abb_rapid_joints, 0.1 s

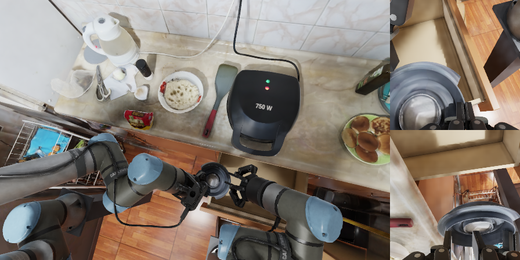R joints -84 -72 -149 -35 127 110, 306 -286 131, 10 61 -79, -99 17 0, 27. L joints -132 -105 -120 -30 64 61, 234 -209 97, -14 -49 -86, -96 29 0, 5. Camera 294 -250 814, 22 18 -96, 25 -96 -13
T_ROB_R: MoveAbsJ [-84.3,-72.5,-148.9,-35.3,127.3,110.3], vmax, fine, tool0;
T_ROB_R: g_MoveTo 27.0;
T_ROB_L: MoveAbsJ [-132.3,-105.0,-119.7,-30.5,64.3,60.6], vmax, fine, tool0;
T_ROB_L: g_MoveTo 4.5;

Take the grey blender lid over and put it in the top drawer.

T_ROB_R: g_MoveTo 27.5;
T_ROB_L: MoveAbsJ [-135.0,-107.5,-118.8,-29.9,63.3,63.0], vmax, fine, tool0;
T_ROB_L: g_MoveTo 0.0;
